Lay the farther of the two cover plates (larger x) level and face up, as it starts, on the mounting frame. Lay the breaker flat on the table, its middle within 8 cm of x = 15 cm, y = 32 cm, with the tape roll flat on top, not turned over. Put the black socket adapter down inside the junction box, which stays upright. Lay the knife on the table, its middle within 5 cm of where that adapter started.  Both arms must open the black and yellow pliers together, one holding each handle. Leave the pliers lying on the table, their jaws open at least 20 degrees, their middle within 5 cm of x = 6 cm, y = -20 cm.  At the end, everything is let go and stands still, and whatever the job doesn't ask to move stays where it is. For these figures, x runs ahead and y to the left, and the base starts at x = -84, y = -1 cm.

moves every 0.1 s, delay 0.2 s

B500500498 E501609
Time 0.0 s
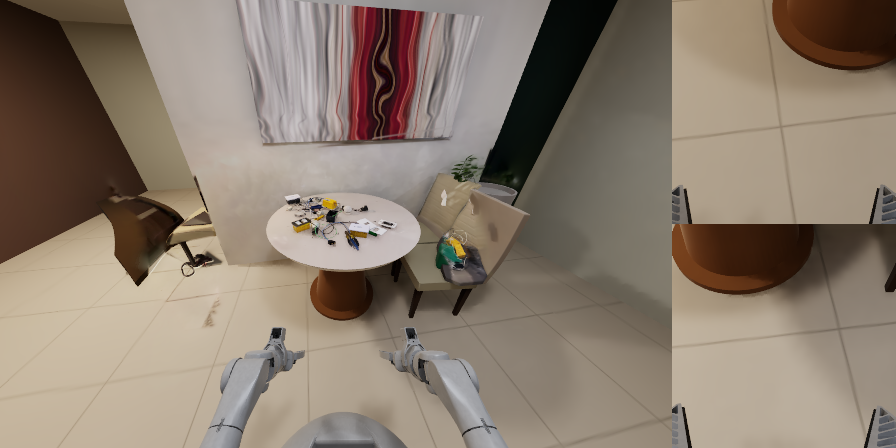C530 R560712352498586551600501503119e552609231 L449712352500585552600499501119e438609232 E500533

E500609
E500569
E500517
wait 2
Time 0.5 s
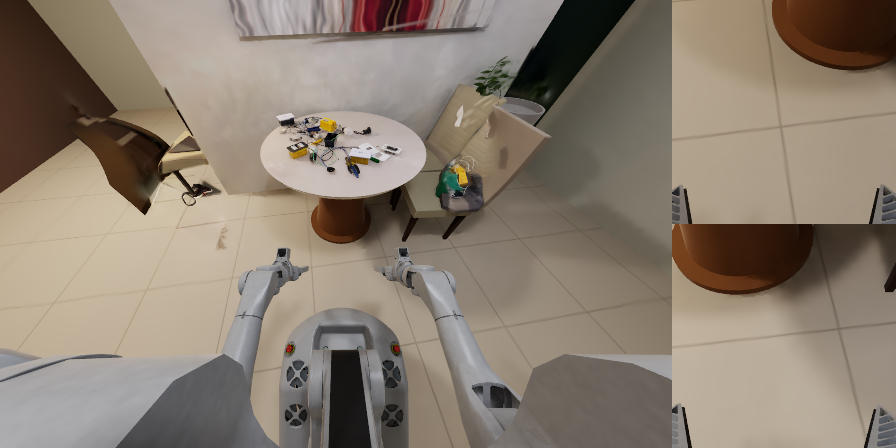C551 R563707350498586551600501502119e555604230 L452707351500585552600499501119e441604231 E500551

hold
R504481502498493498475 L497484503499506501500
R507462503496486496475 L494469506497512502500
R513451506496482494490 L489460509497514504500
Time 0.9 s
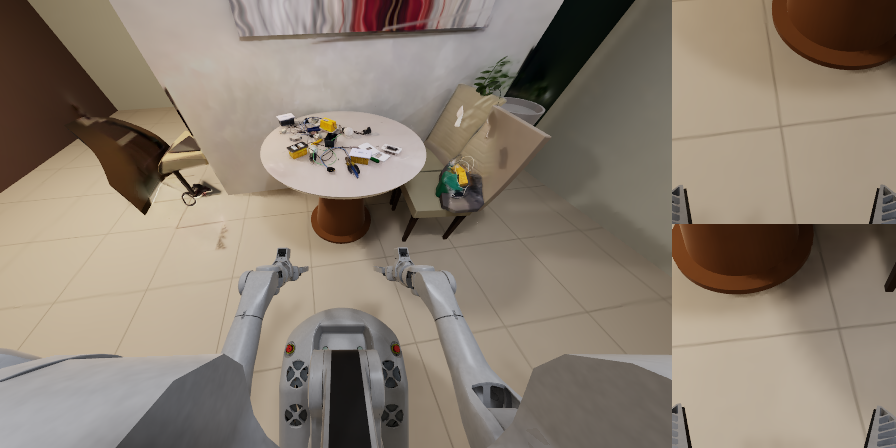C551 R562706350497586550600501504112e557604230 L452707351501586552600499500119e440604231 E500551

R515451506496482493500 L488460510497514504500
R516451506496482493500 L488460510497514504500
R515451506496482493500 L488460510497514504500
R518450506497482493500 L489459510497515503500
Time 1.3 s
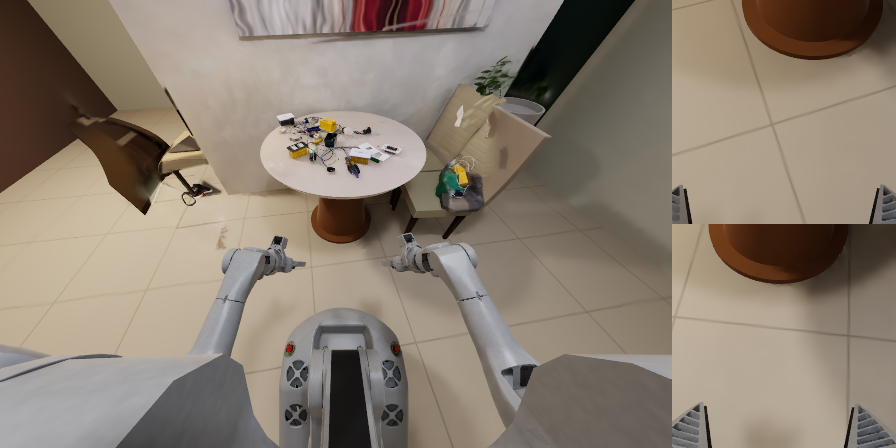C551 R564691351492589544597497524093e570605234 L451695352507588547599501483119e429602237 E500551

R515469505497490494500 L491474508499509502500
R519462505496488492500e580450549 L488474508498508504500
R524450505495483490500e580436556 L494468505496512503500
R531439509495480489500e575425558 L478458511497513507500e435423550
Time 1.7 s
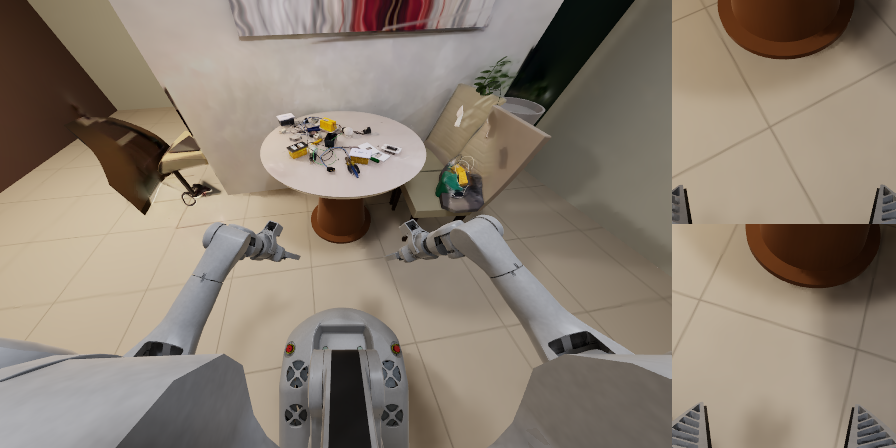C551 R564677352486591538589495545093e597596247 L449681355514590542593502465119e412592249 E500551

R536433517498481489500e559422553 L475452512496515507500e446420550
R532434523500483491500 L470446515496516508500e456418547
R520440519499483494500 L465446524500513508500
R518440518499484494500 L481452518499513504500
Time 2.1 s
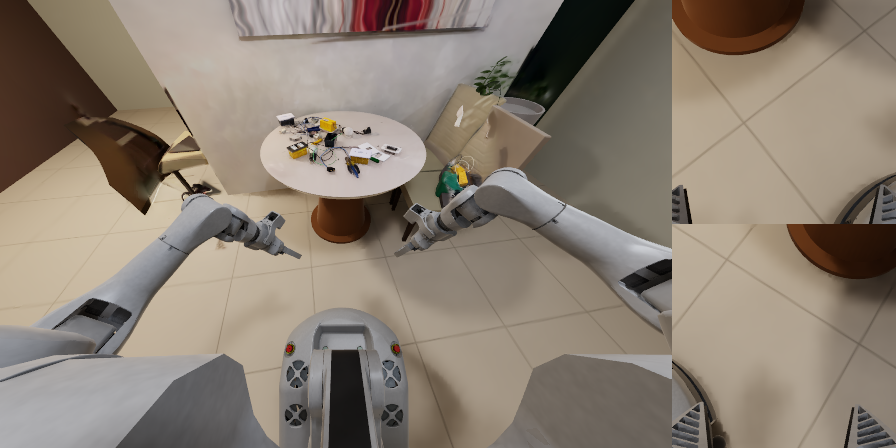C551 R570659350487596525573492568093e620573265 L449669355519593532585501447119e395572262 E500551

R515440518499484494500 L486454516499514504500
R512440518499483494500 L486452519500514504500
R510438519500482495500 L487450520500514503500e496447520
R509437519500482496500 L488449520500513503500e499452518
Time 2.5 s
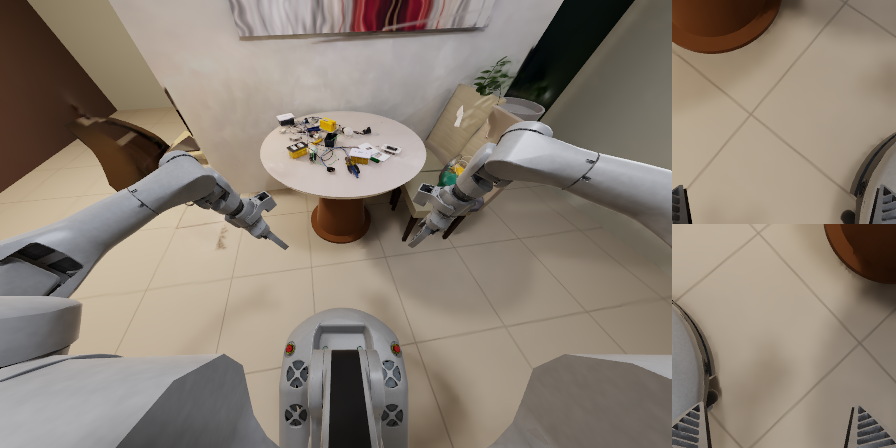C551 R576641351490598515553493584093e626554275 L442654358518595523572503431119e388548274 E500551

R508439517499483496500 L487446524500513503500
R509442515499483495500 L491449521500514502500
R508444512498482495500e499451513 L493449519500514502500
R508446510497481495500e498433511 L492452516499514502500
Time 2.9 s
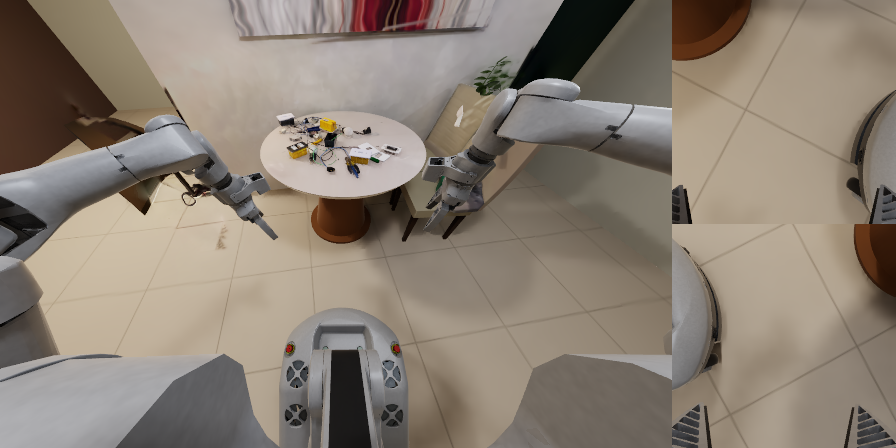C551 R580620355494599508531494595093e628539281 L438638361518597515557502418119e388532281 E500551

R508434517499481495500e494417509 L493453515498514502500
R510425521500479495500e488409507 L494454515498514502500
R507441520503486496500e490435503 L498470511500509501500
R504459520505493498500e494465499 L500482511503503501500
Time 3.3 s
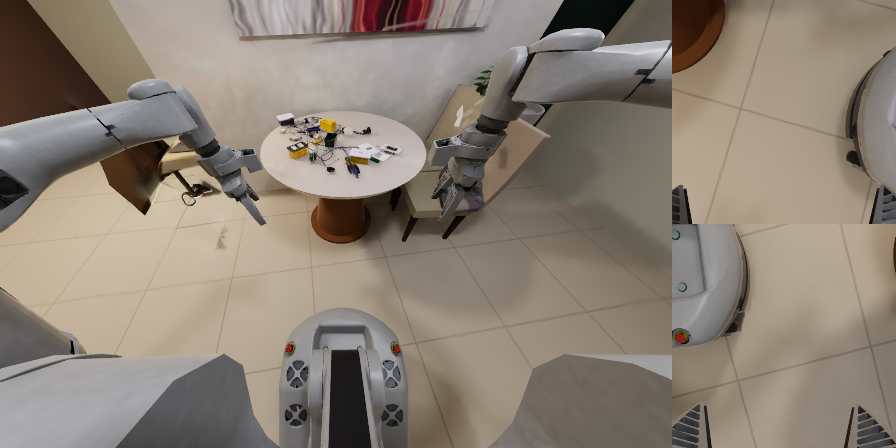C551 R583610353498600499511502599093e627523284 L434624364517598508542500409119e389523285 E500551

R500485508503498499500 L501496502
R499498500
hold
hold
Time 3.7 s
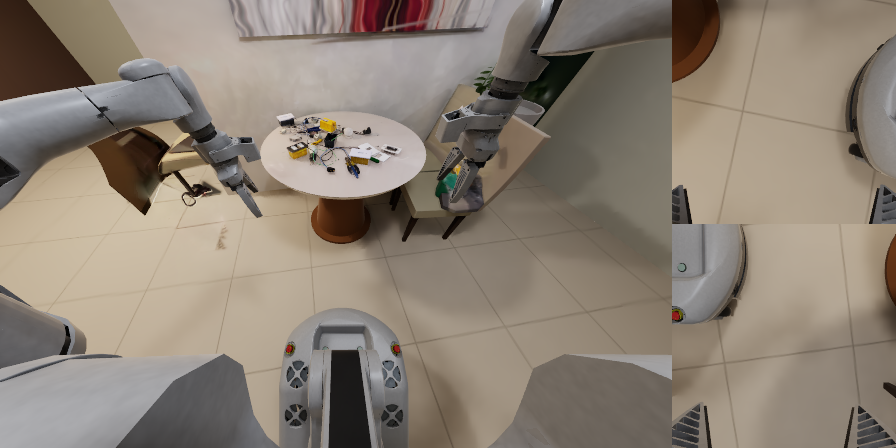C551 R585595358501600501499499600093e625506285 L434616367517598507535501406119e391518287 E500551

hold
B505500500
B510500500
B515500500
B519500500
B522500500
B523500500
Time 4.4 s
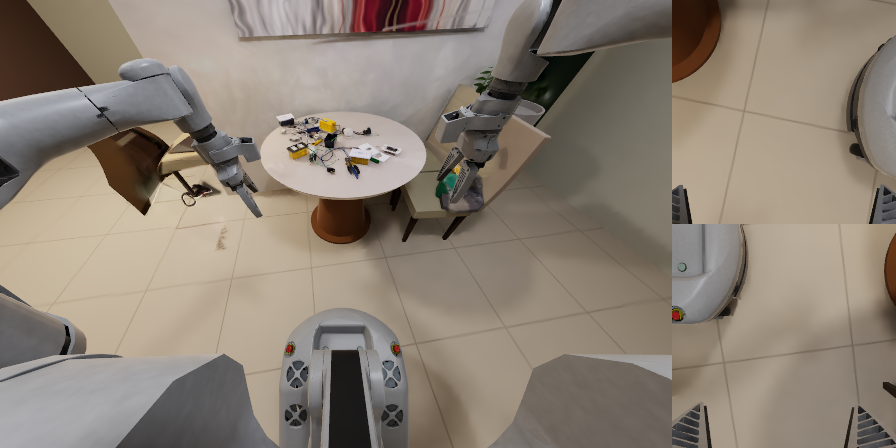C551 R585595358501600501499499600093e625506285 L434616367517598507534501406119e391518287 E500551

B523500500
B523500500
B523500500
B522501500
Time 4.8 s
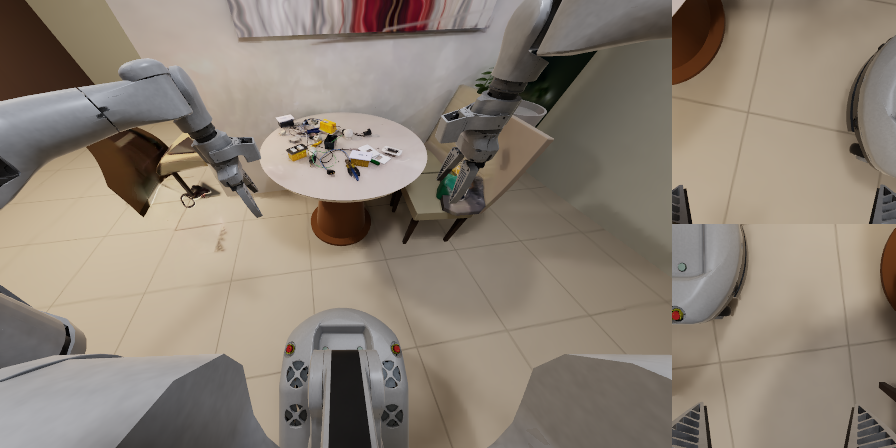C550 R585592363501600502497499600093e627503291 L434613368516598508537501407119e393515287 E500551

B522501500
B522501500
B522501500
B523501500
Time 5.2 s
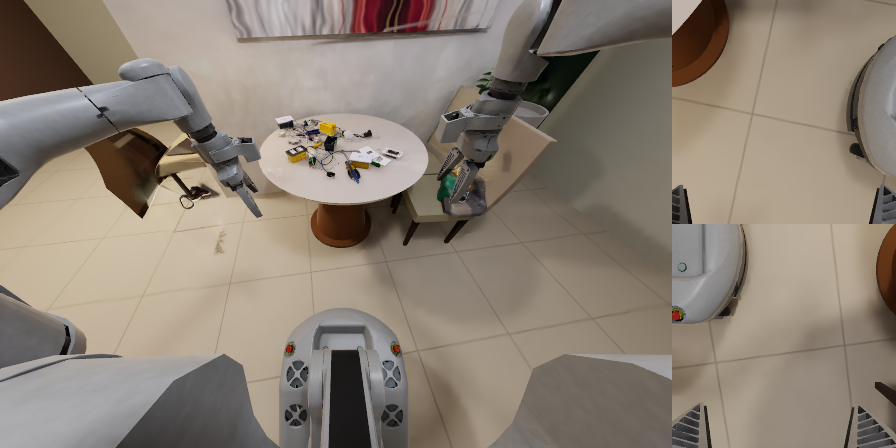C551 R581590363501600501498499600093e621502290 L430612371516598507535501406119e387514291 E500551

B523501500
B523501500
B523501500
B523501500
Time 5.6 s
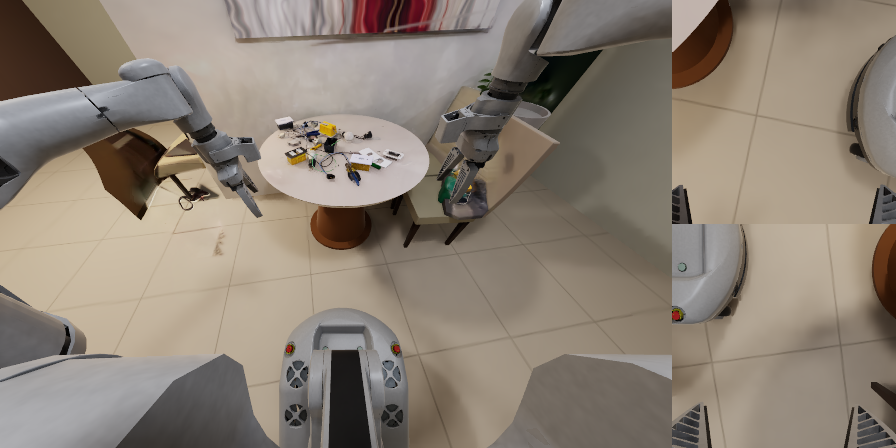C550 R583595362501600501497499600093e624507289 L432617368516598507536501407119e390518287 E500551

B523501500
B522501500
B522501500
B522501500
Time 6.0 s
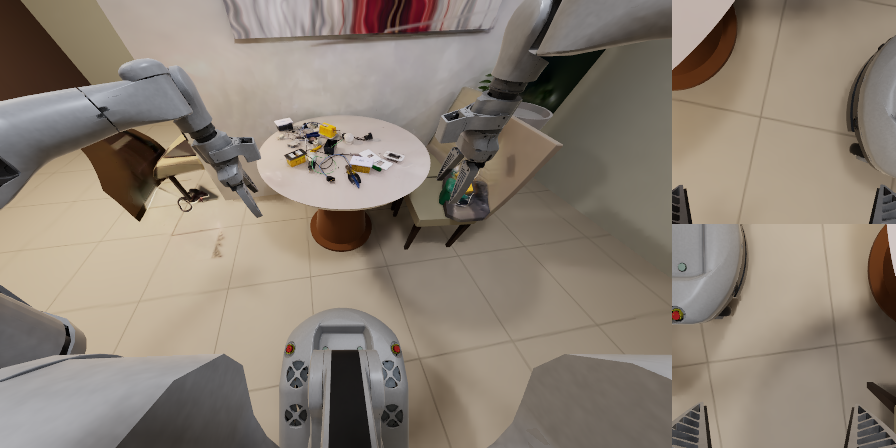C551 R580595362501600501498499600093e621506289 L430616369516598507535501406119e387518289 E500551

B522501500
B523501500
B523501500
B523501500
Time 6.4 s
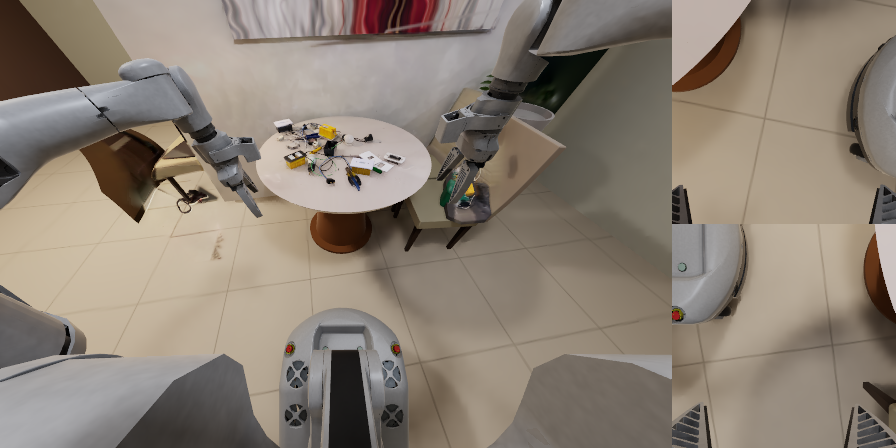C552 R584595359501600501499499600093e624507286 L433617367517598507535501406119e390518288 E500551

B523501500
B523501500
B522501500
B522501500
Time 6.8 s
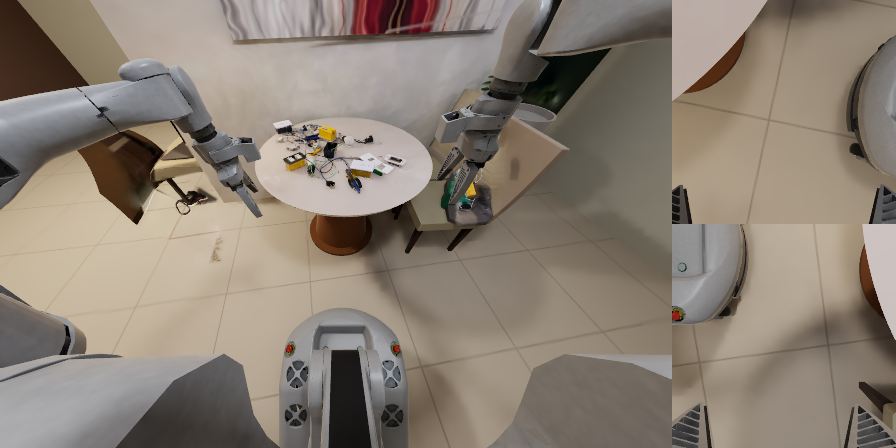C550 R582593362501600501498499600093e623504289 L431614369516598507536501407119e389516289 E500551

B522501500
B522501500
B523501500
B523501500
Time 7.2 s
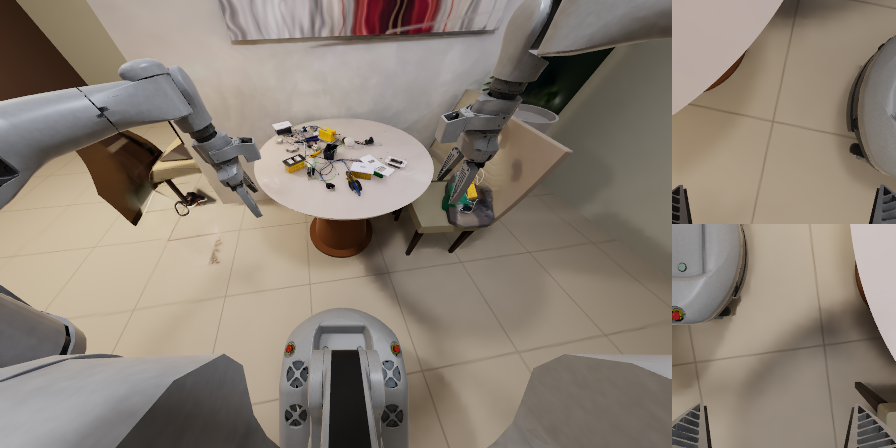C551 R584595360501600501499499600093e624506287 L433616368516598507535501406119e390518288 E500551

B523502499
B523502500
B523502500
B523502500
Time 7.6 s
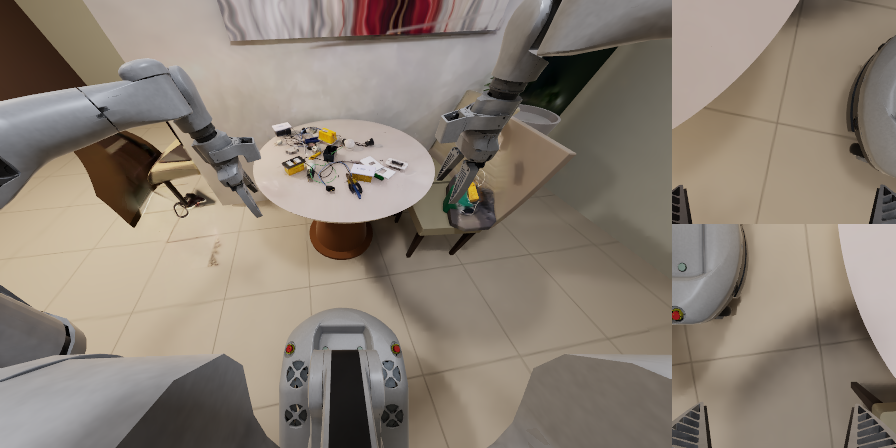C550 R585593360501600501498499600093e626504287 L434614367516598507535501406119e392516287 E500551

B522501500
B522501500
B522501500
B522501500
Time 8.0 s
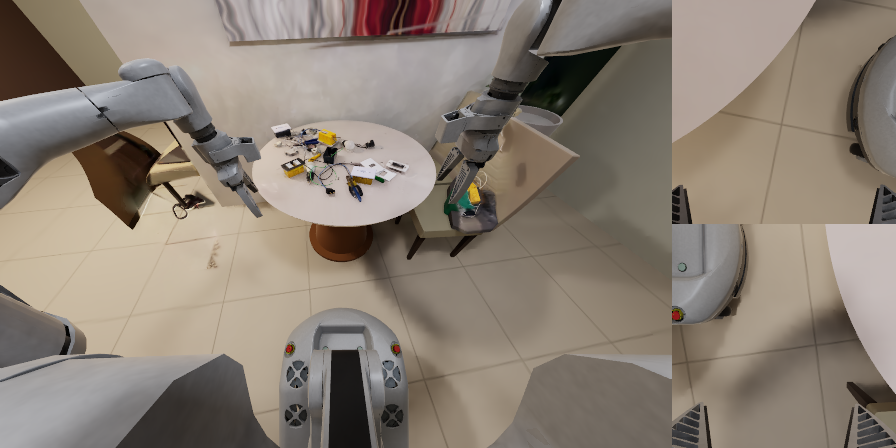C550 R581594359501600501500499600093e620506286 L430616369517598507534501406119e386518290 E500551

B523502500
B523502500
B523502500
B523502500
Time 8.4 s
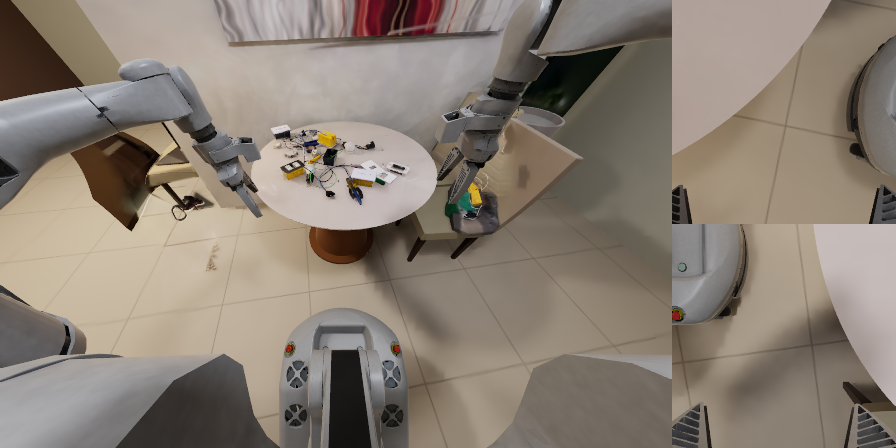C551 R583594359501600501498499600093e624506286 L432616367516598507535501406119e390518286 E500551

B523501500
B522501500
B522501500
B522501500
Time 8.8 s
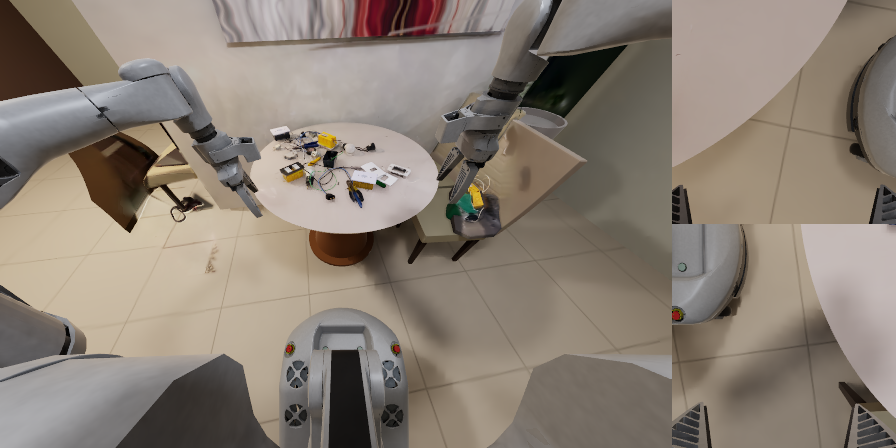C551 R582593360501600501499499600093e623504287 L432614369516598507535501406119e389516289 E500551

B522502500
B523502500
B523502500
B523502500
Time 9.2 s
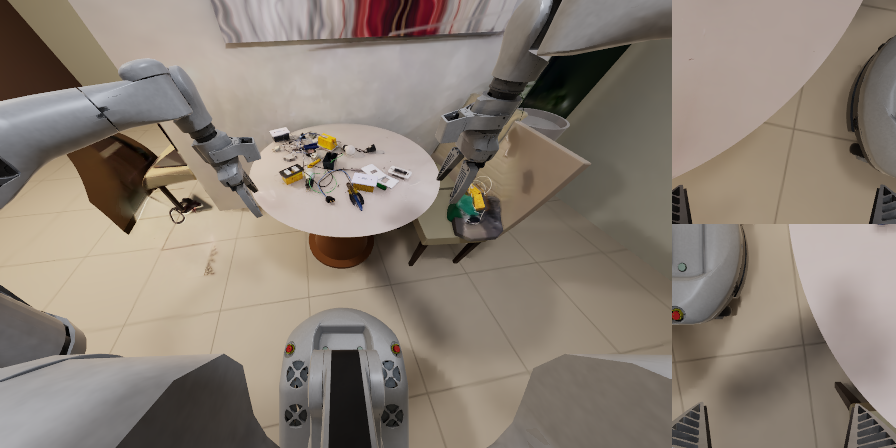C550 R582594362501600501498499600093e623505289 L432615369516598507535501406119e389517289 E500551

B523501500
B523501500
B523501500
B522502500
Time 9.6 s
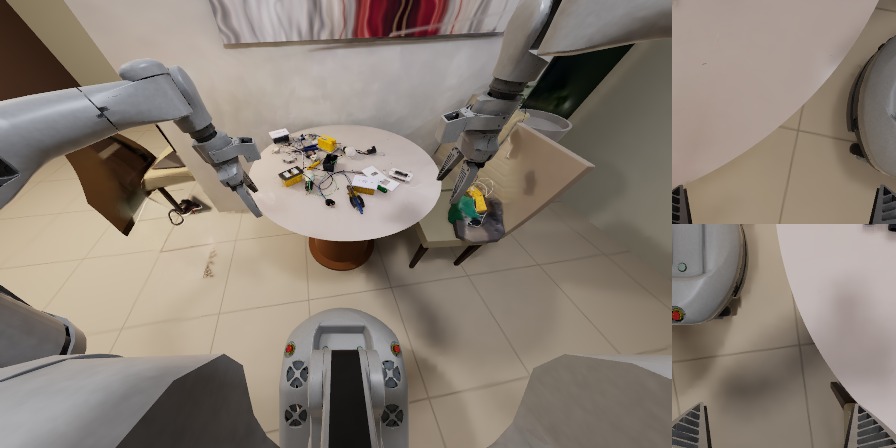C551 R581594361501600501498499600093e622505288 L430615368516598507535501407119e388517288 E500551

B522502500
B522502500
B522502500
B523501500
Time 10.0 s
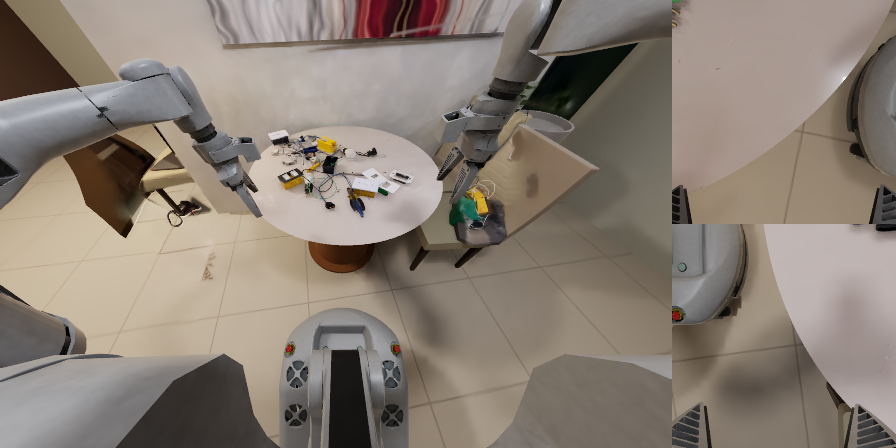C551 R578594357501600501498499600093e618505285 L427615365516598507535501406119e384517285 E500551

B523501500
B523501500
B523501500
B523501500
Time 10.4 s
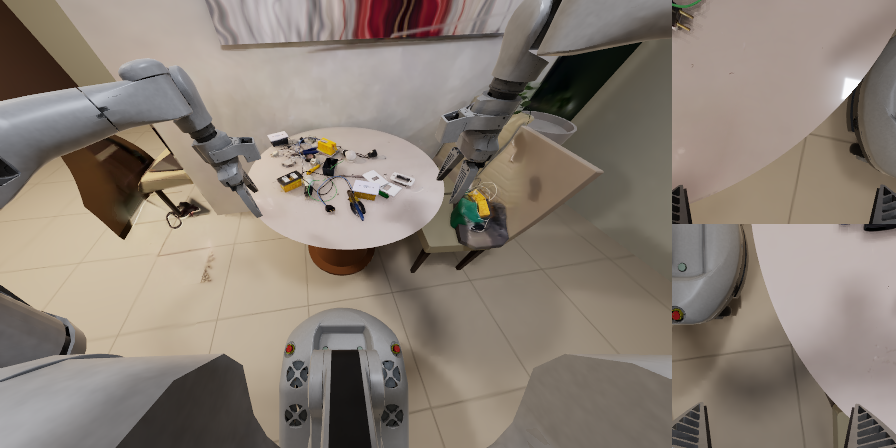C551 R581597356501600501499499600093e620509283 L430619366517598507534501406119e386521286 E500551

B523502500
B522502500
B522502500
B522502499
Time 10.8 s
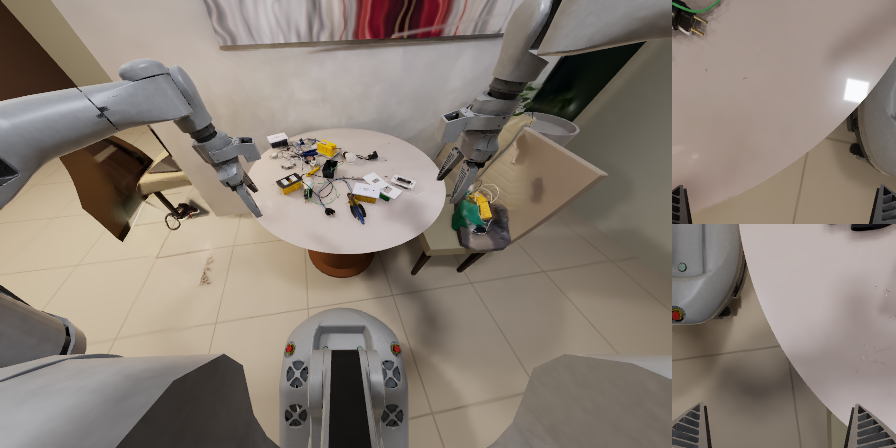C551 R581596358501600501498499600093e622508286 L431618365516598507536501407119e388520285 E500551

B522501500
B523501500
B523501500
B523501500
